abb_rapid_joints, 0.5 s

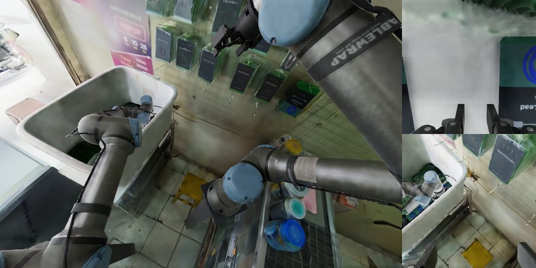R joints -72 -54 -110 -79 84 15, 370 -353 435, 48 3 -88, 2 -100 -2, 88. L joints -110 -185 -32 -54 89 296, 734 -114 -364, 0 -1 -100, 69 -72 1, 28. Camera -59 -40 663, 49 -36 -80, -37 -91 19
T_ROB_R: MoveAbsJ [-71.7,-53.9,-110.1,-79.4,84.1,15.4], vmax, fine, tool0;
T_ROB_R: g_MoveTo 87.6;
T_ROB_L: MoveAbsJ [-110.4,-184.6,-32.4,-54.0,88.7,295.7], vmax, fine, tool0;
T_ROB_L: g_MoveTo 27.6;

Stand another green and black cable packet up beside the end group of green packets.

T_ROB_L: MoveAbsJ [-109.6,-180.6,-40.6,-46.0,86.8,296.5], vmax, fine, tool0;
T_ROB_L: g_MoveTo 28.2;
